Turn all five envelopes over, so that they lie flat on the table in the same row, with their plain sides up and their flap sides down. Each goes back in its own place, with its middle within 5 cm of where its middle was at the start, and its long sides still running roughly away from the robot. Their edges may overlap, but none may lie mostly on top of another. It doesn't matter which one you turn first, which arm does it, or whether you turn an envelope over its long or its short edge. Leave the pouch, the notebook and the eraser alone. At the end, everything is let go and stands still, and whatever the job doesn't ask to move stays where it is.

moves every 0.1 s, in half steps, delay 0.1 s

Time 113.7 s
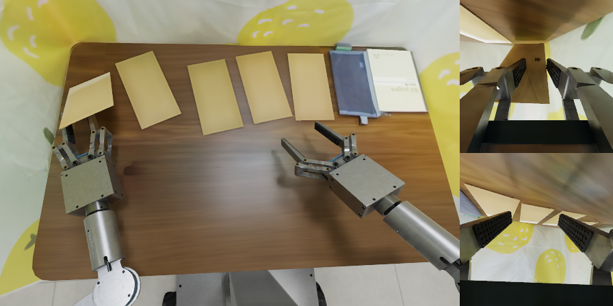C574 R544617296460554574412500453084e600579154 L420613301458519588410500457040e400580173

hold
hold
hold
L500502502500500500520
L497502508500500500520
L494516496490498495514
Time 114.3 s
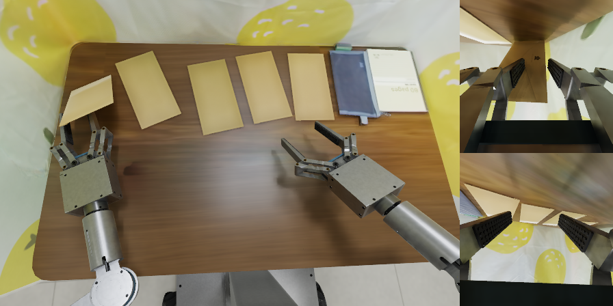C574 R544617296460554574412500453084e600579154 L420613301458519589410500457057e400579172

L491532483481494491500
L488540471473492484500
L487546461467490482500
L487540459471490482500
L487534459475490482500
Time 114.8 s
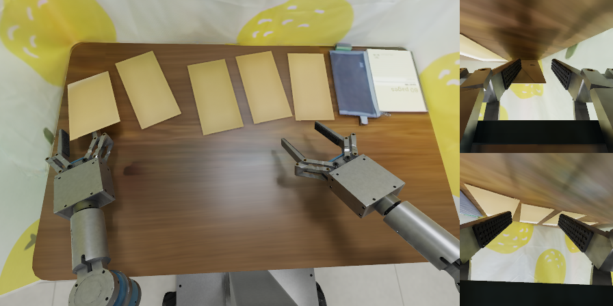C574 R544617296460554574412500453084e600579154 L417623294456545578413500451059e400579169

L491524455481494489500
L495520452485496491500
L500512444492496495500
L506506436
L512504437
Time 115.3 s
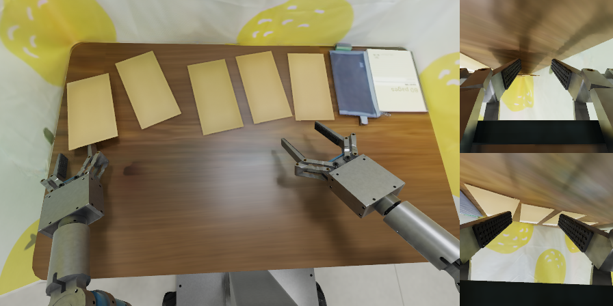C574 R544617296460554574412500453084e600579154 L416627280456557570415500447059e400579163

L512502443
L515492457504500502500
L514482469508502505500
L515466481513502509500
L517454487517502511500
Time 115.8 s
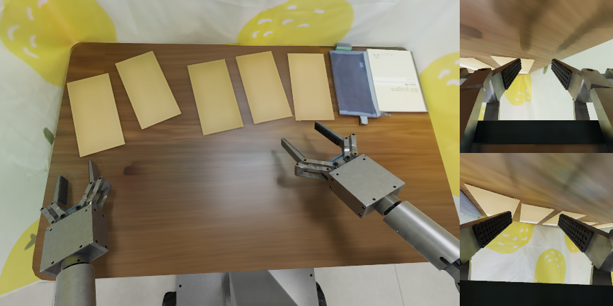C574 R544617296460554574412500453084e600579154 L420622270455550574415500448059e400577155

L512472495510502507500
L502494498
Le505500492
Le505500492
hold
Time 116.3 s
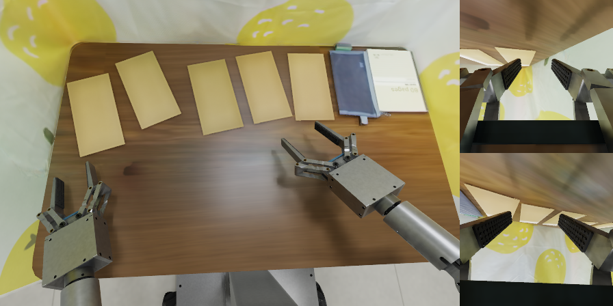C574 R544617296460554574412500453084e600579154 L421619269454546576414500448059e401577153

hold
hold
hold
hold
hold
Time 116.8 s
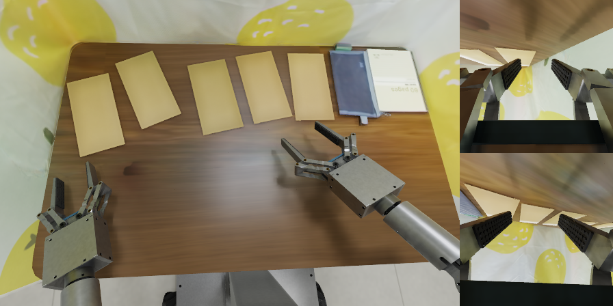C574 R544617296460554574412500453084e600579154 L421619269454546576414500448059e401577153

hold
hold
hold
hold
hold
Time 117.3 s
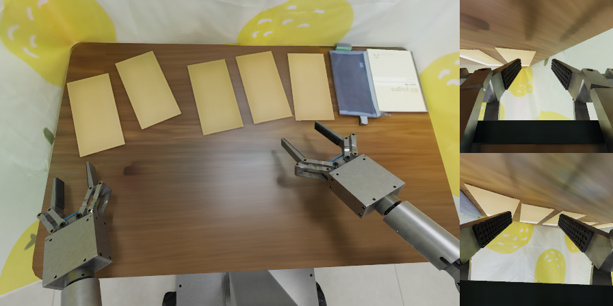C574 R544617296460554574412500453084e600579154 L421619269454546576414500448059e401577153

hold
hold
hold
hold
hold
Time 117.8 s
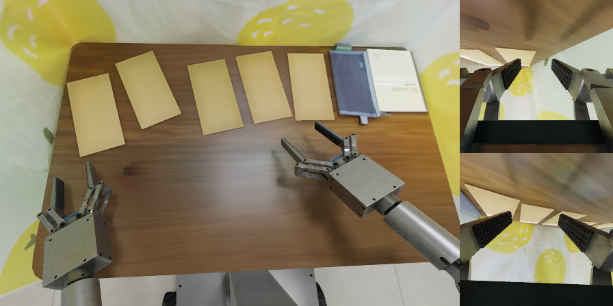C574 R544617296460554574412500453084e600579154 L421619269454546576414500448059e401577153

done
